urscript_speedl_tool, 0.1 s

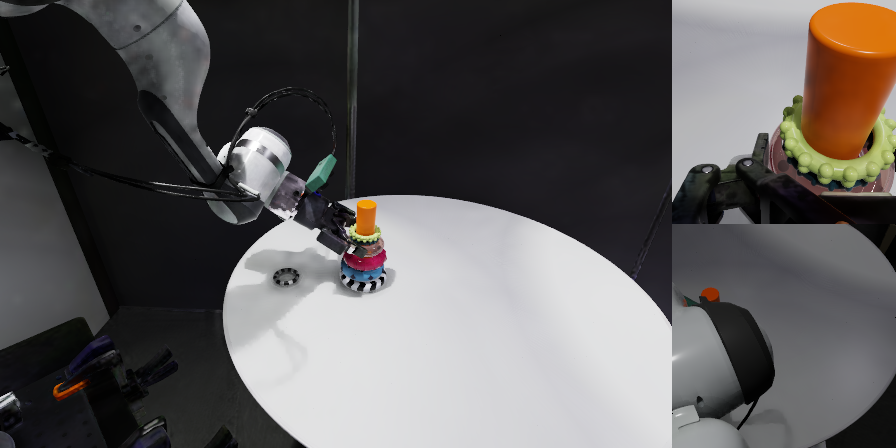R 63 400 646, 85 50 -14, -16 0 -99, 86. Camera 500, -1 48 88, 100 1 0

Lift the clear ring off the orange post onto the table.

speedl(in_tool([0.000, 0.000, 0.000, 0.00, 0.00, 0.00]), a=5)
rq_move(122)
